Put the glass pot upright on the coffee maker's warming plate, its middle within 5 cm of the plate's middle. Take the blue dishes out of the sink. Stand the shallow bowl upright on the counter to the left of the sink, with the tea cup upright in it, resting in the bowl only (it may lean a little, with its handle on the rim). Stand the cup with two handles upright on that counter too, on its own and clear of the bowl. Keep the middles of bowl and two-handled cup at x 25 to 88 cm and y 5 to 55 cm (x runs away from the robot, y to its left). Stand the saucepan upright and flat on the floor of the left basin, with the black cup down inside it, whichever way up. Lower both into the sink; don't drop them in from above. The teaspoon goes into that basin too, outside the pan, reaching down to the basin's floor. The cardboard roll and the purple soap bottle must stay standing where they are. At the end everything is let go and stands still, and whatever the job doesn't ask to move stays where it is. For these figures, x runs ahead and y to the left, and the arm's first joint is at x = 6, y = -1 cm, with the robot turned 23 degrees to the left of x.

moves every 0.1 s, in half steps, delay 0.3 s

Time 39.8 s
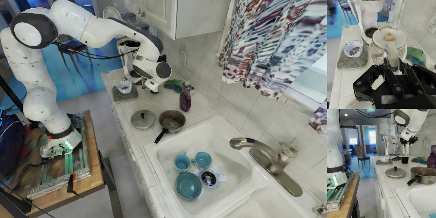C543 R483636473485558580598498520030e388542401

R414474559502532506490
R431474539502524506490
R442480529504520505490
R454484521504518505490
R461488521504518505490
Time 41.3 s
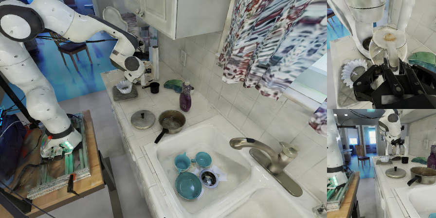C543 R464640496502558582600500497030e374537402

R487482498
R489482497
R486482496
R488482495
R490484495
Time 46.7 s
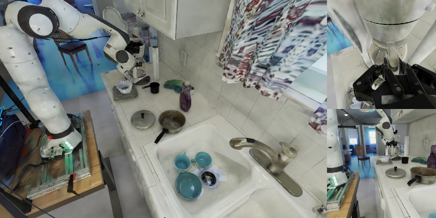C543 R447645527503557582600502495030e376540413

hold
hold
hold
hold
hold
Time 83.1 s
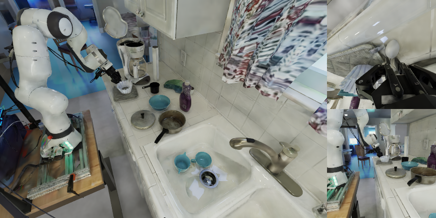C543 R416685520549587497507500600014e374549435

R498498501500500500489
R498498501500500500489
hold
hold
hold
hold
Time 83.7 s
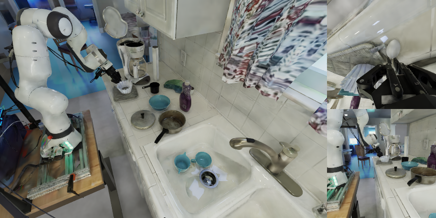C543 R416684520550587497507500600011e373549434

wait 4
R499492503
R499484504
R491456511
R480428517
R476390516
R473364515
R487348498499498503490
R499344484499500504490
R528362451
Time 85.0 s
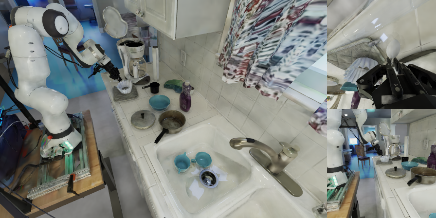C543 R413671523550586496508499600011e370545429

R555382428500500506490
R569424415500500506490
R574456409498500507490
R570480410
R547494437
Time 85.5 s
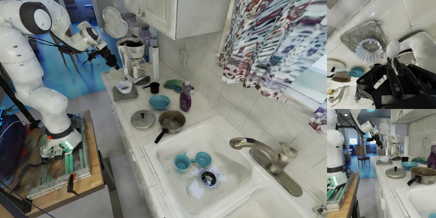C543 R419644515549587495510499599011e364538413

R547500443504496505490
R549504444506496504490
R562506436506496506490
R551506450506496504490
R553506448506496504490
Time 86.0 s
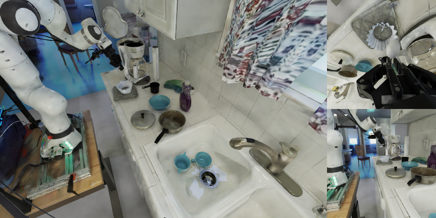C543 R428642503548587493512502599011e362536404

R553508448506496504490
R561510441506496504490
R552508452506496504490
R553508449506496504490
R556510446506496504490
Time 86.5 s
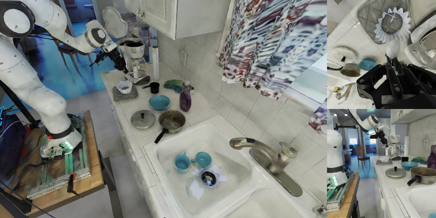C543 R439642492546588492513502599011e362536399

R563512440508496504490
R552510452507496502490
R553510449507496502490
R557510448505496503490
R565512439505496503490
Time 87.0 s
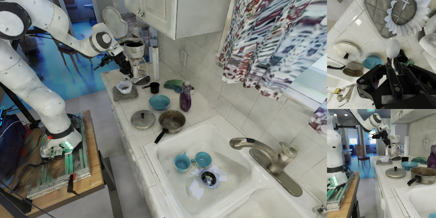C543 R449644481544590492515502599011e362535396

R554510451504496501490
R556512451506496500490
R557514448506496500490
R567516439504496501490
R556512451504494501490
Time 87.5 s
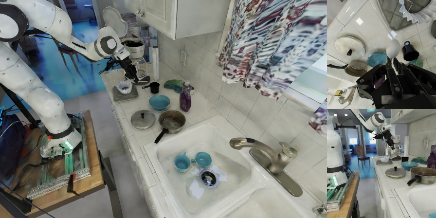C543 R458646471542590492516502599011e363535394

R559514450504494501490
R561516449504496501490
R569520440
R559520454
R560524451
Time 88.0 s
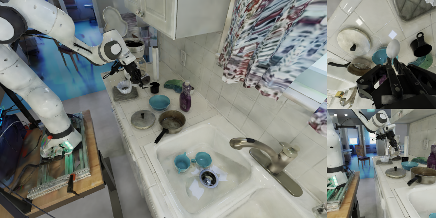C543 R467647460541591492516501599011e364535393

R564524450504496501490
R572526441505498503490
R563522453
R566520451
R572518450
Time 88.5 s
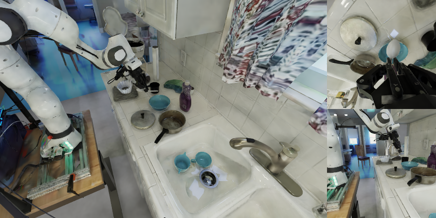C543 R476650449539592492517501599011e367536393

R580520441502498499490
R571516452
R574516449502498499490
R577518446
R582518436502498499490
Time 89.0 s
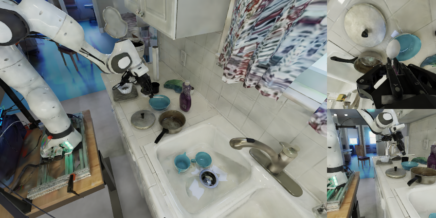C543 R485652437537592493518500598011e371536394

R573516445
R574516443
R577516440501498497490
R582516430501500497490
R573514441
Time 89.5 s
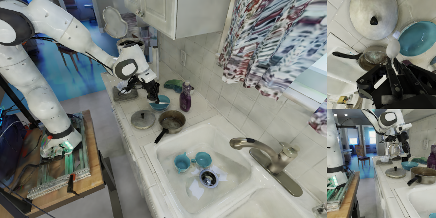C543 R494654427535593493519500598011e376537396

R574516436499500496490
R575516432
R582518421499498498490
R573514433
R574516430
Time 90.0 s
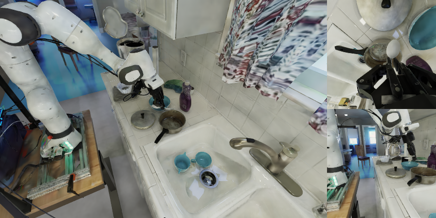C543 R502656417533594494521499598011e382539398

R576520428497500497490
R579522418
R569520432
R570524429
R570526429497500497490
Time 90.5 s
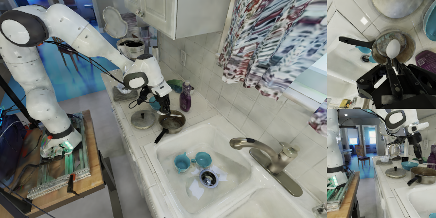C543 R511658405532595495521498598011e388541400

R575530419
R564526431497500499490
R565532429
R565538427
R567544420498500501490
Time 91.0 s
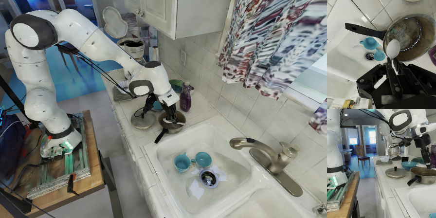C543 R519662392532595494523498597011e396545400

R558538431
R558544431
R558550431
R560556426499500503490
R553548435
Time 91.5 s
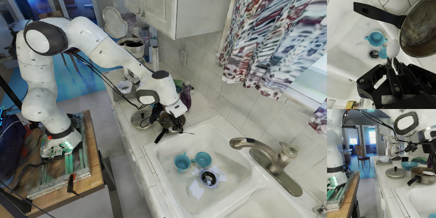C543 R526667381531595494524499597011e405550399

R553554435
R555560434
R557568429498498501490
R549558438
R551564435498500501490
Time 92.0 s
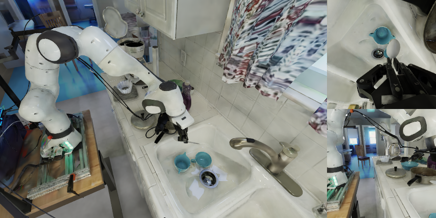C543 R532675371529595493525499597011e414557396

R551568437
R554574432501500502490
R546562441
R548568439
R549572438
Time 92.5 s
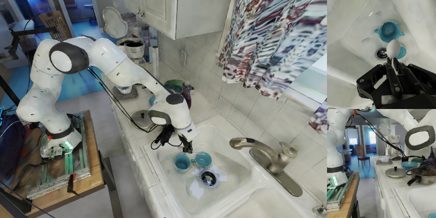C543 R538685361528596493526500597011e422566393

R551580435500500500490
R543568444
R544572442
R546576441
R549584438502500499490
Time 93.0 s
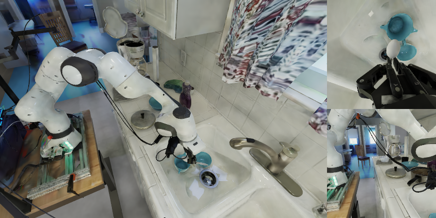C543 R543696352526596493527500596011e429576388

R541572445
R543576444
R543580444
R546588441500498500490
R539574450
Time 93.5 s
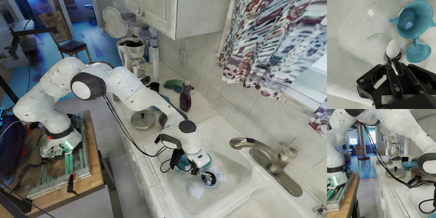C543 R548708344525597493528500596011e435590383

R539578450
R536578455
R534576456
R530564461
R525558467
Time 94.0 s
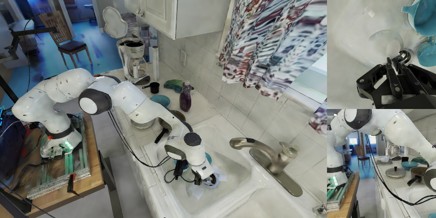C543 R552719338523597493528500596011e438602379

R521552474
R516548478
R512544479499500498490
R510540480
R510532480
